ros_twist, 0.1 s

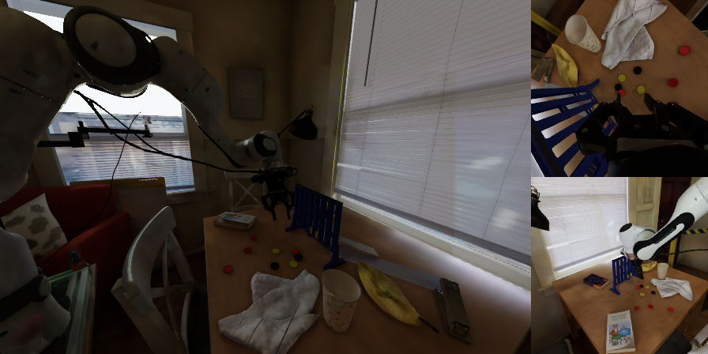R 632 -165 154, -14 -36 -92, -46 85 -26, 56. Camera 196 -511 453, 69 69 -24, 71 -71 0

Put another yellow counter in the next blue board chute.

twist: {linear: {x: -0.025, y: 0.018, z: -0.087}, angular: {x: -0.18, y: 0.54, z: 0.42}}
gripper: {position: 0.056}
